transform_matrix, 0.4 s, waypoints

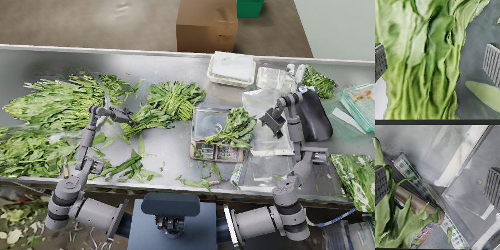R 494 -478 242, 12 -17 -98, -81 -59 0, 80. L 617 326 112, 33 -50 -80, -80 -60 4, 81. Camera -104 -48 1315, 50 3 -87, 5 -100 0
right matrix: 0.576 -0.809 0.117 0.494 -0.792 -0.588 -0.167 -0.478 0.204 0.004 -0.979 0.242; gripper: 0.080
left matrix: 0.498 -0.802 0.331 0.617 -0.631 -0.597 -0.496 0.326 0.595 0.038 -0.803 0.112; gripper: 0.081

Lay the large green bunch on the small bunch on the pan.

right matrix: 0.576 -0.810 0.112 0.495 -0.792 -0.587 -0.167 -0.478 0.201 0.007 -0.979 0.242; gripper: 0.081
left matrix: 0.466 -0.813 0.349 0.627 -0.635 -0.583 -0.507 0.329 0.616 0.015 -0.788 0.108
